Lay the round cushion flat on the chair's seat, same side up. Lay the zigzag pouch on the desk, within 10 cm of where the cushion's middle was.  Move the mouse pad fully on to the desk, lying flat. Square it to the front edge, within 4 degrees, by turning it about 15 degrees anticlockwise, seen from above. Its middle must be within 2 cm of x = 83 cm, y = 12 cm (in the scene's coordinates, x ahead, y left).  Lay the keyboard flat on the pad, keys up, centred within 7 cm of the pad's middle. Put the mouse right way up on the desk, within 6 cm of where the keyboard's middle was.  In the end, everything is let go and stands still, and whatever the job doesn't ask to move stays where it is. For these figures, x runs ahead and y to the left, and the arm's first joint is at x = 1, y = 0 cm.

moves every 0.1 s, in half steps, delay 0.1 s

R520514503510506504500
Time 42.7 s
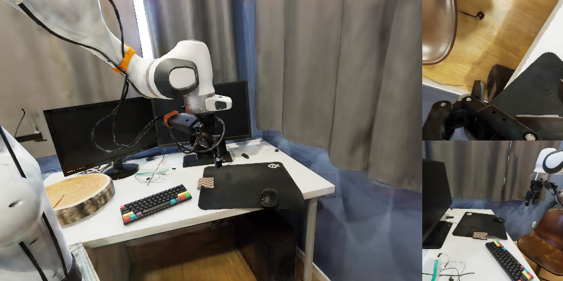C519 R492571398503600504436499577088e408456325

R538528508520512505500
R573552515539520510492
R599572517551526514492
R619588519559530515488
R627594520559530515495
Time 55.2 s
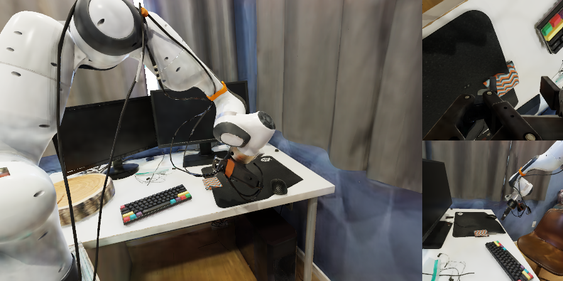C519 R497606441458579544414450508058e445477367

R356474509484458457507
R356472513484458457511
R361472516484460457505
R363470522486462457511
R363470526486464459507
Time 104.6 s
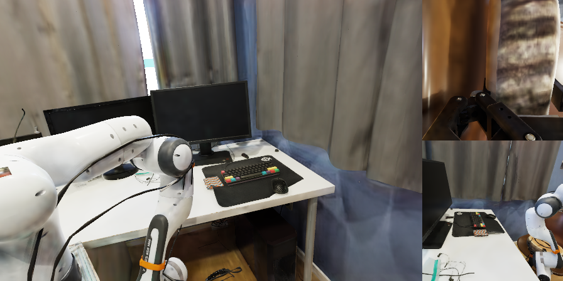C519 R506683331586518452515402490067e457554391

R500516492496496498522
R498516492496496498522
R498516492496496498522
R496516494498498500515
R496516498500498502506
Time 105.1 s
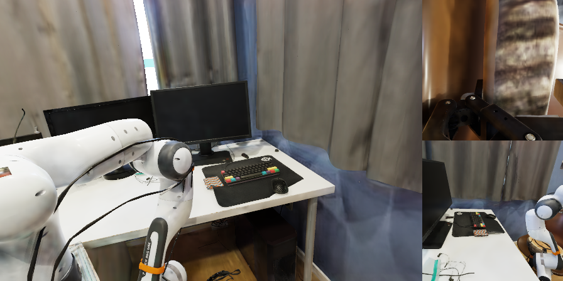C519 R507683330587516453514401492086e456556390

R498510504
R500504506
R500502506
hold
hold
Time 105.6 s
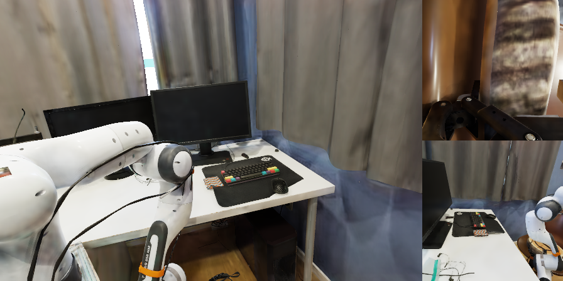C519 R506685330587516454514401493088e456558390

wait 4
R498496498
R498496498
R500496498
R500496498
R500496498
hold
hold
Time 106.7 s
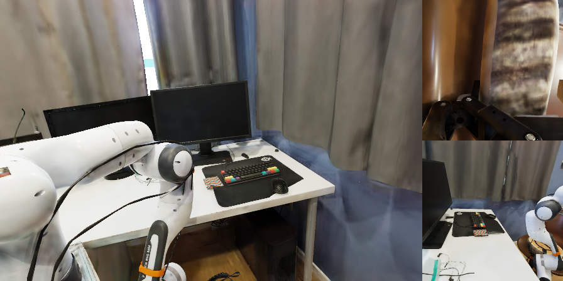C519 R506685331587516454515401492088e456558390

hold
hold
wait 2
R478504509
R459506520
R437506533
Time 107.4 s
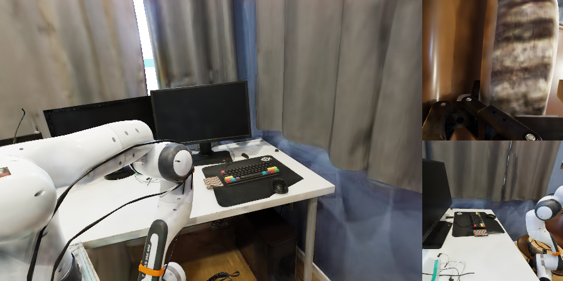C519 R505685331587517454515401492088e456557390

R428502539
R426482537498500498500
R430468537498500500500
R449422524507502512500
R469378515513502523500
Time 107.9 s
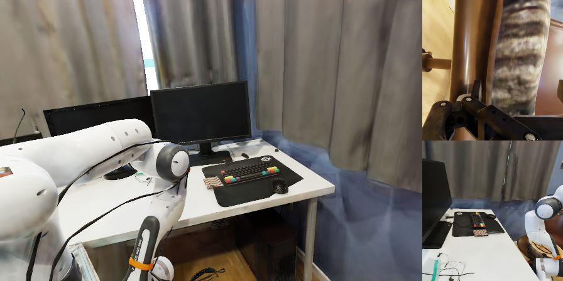C519 R493687338586522455520403490088e454553392

R491338512522512533500
R505314518530518541500
R523306531534536538500
R540306544536548536500
R559314567535558530500
